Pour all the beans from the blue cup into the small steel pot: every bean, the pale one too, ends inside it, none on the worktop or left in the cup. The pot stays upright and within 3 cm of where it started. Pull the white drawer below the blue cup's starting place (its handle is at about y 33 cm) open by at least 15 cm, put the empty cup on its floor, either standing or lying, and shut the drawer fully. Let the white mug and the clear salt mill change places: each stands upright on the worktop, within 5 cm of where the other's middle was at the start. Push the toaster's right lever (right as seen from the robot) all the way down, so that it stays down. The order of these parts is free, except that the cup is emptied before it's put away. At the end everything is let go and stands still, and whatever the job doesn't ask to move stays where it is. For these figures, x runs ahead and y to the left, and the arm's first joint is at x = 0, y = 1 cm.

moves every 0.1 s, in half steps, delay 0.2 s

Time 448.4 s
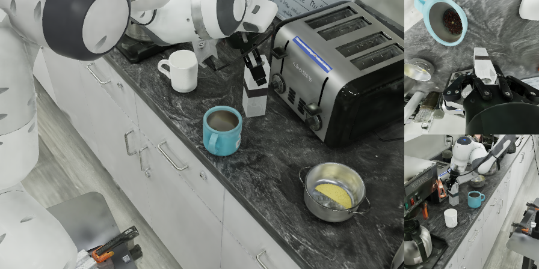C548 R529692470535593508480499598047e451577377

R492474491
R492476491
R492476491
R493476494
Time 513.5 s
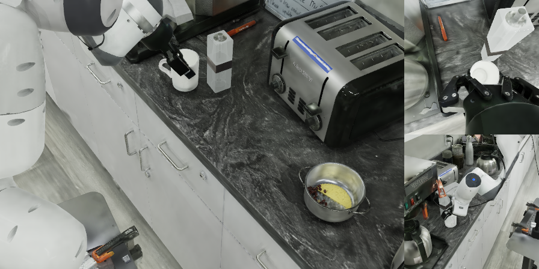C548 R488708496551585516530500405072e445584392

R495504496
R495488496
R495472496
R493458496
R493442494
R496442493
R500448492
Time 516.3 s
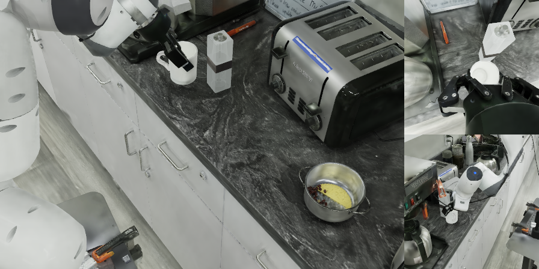C548 R488701494551585515529499404072e444581387

R535486404
R531480405502494499490
R535478404503494497490
R539480405505494497490
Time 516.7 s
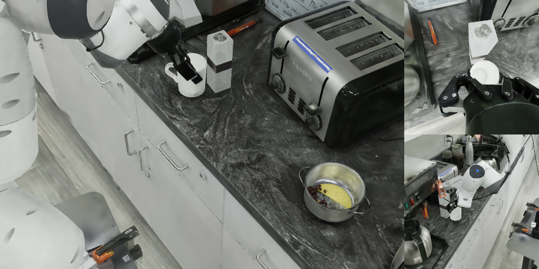C548 R494703484550586513527498404072e444579383

R532482420505494497490
R545484428504494499490
R556486438502494499490
R545486453502494499490
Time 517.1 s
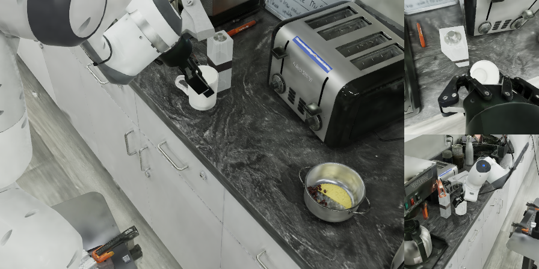C548 R500703473550586513527499404072e444575377

R557488469503494497490
R566490482505494497490
R561490491505494497490
R574496503504494499490
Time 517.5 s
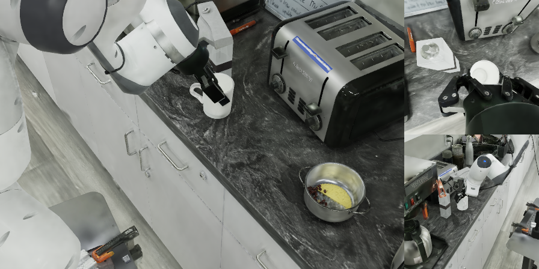C548 R509702466550586513527498404072e445575374

R577500515502492499490
R577506523502494499490
R554508522502494501490
R545514524504494501490
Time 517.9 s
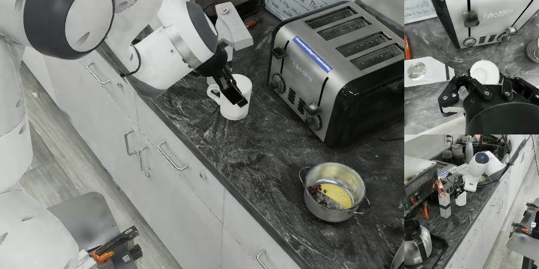C548 R519701464551585513528498404072e448575374

R537518522504494501490
R536518519
R533516516
R525516516
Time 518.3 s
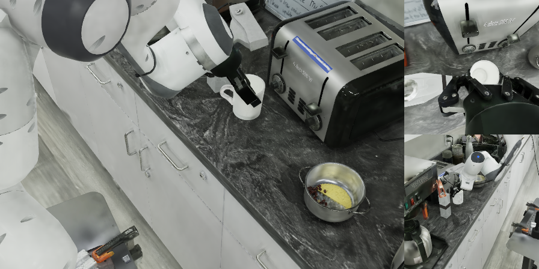C548 R526703466551585513528498404072e452578377

R519516514
R512518514
R511518512
R511518512502496499490
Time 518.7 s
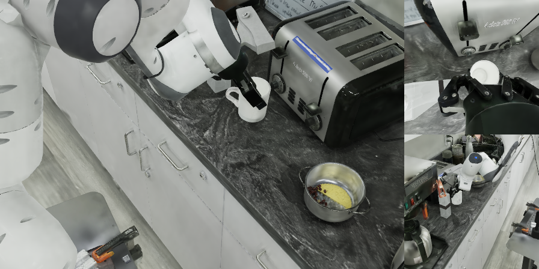C548 R529705466550586513528499404072e455579379

R509514511
R509508511505496497490
R507502511505496497490
R505500510505498497490
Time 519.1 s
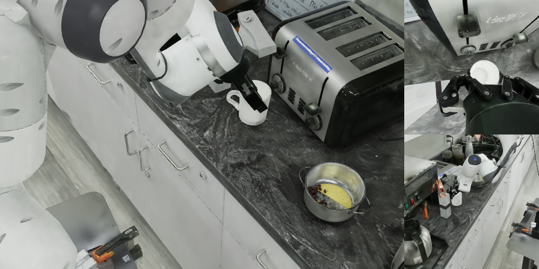C548 R529708466549586513529498404072e456581380

R505500510505498497490
R503500509505498497490
R504500507
R502500507
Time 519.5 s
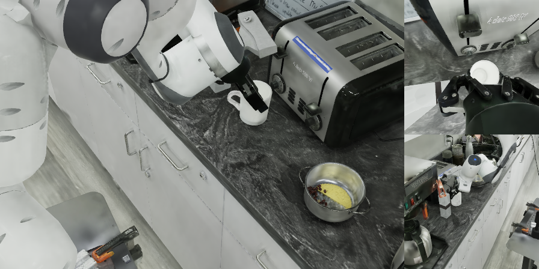C548 R530708467550586514529498404072e456581380

R499500504
R499498504
hold
hold
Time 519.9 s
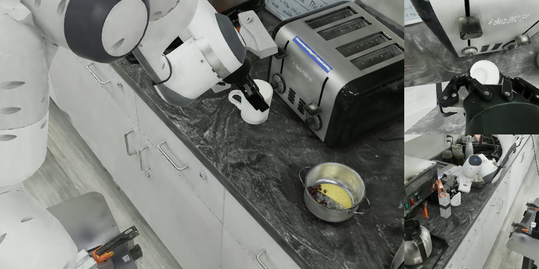C548 R530708468550585515530500405072e457581381

hold
hold
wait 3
R498500499500500500517
R498498499500500500517
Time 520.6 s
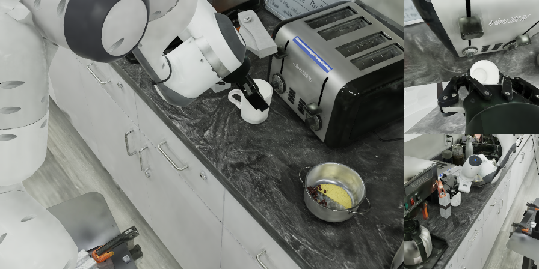C548 R530708468550585516530500405072e457581381

R498498499500500500517
R499498498500500500510
R478468491
R459438484
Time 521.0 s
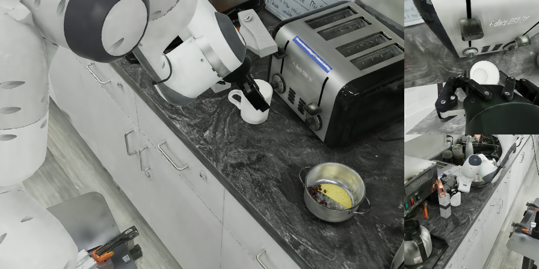C548 R531708468551585516530500405088e456581381

R439404473
R421382458
R435408451493500502500
R452442450491500502500
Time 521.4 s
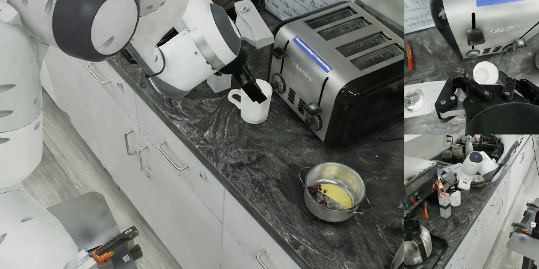C548 R528700470551584518530503405089e453578378

R470480453491500502500
R480504463493500504500
R484512470493500504500
R488510476493500504500
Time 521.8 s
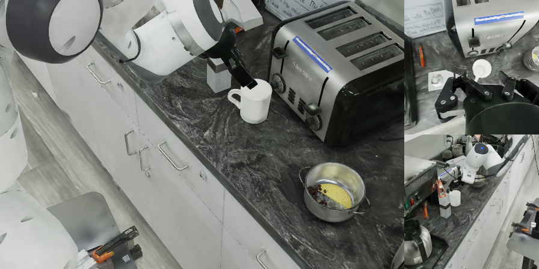C548 R522689468552584519530502405089e445573370

R491502481495500503500
R496496486
R496494493
R499494496
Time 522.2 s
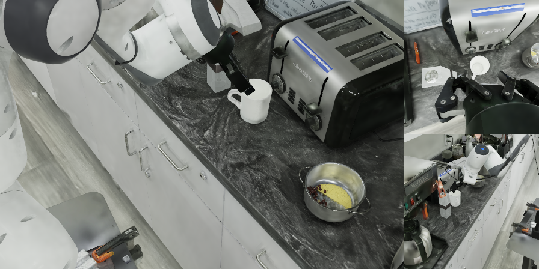C548 R521691465550585516530500405089e445573370

hold
hold
hold
hold
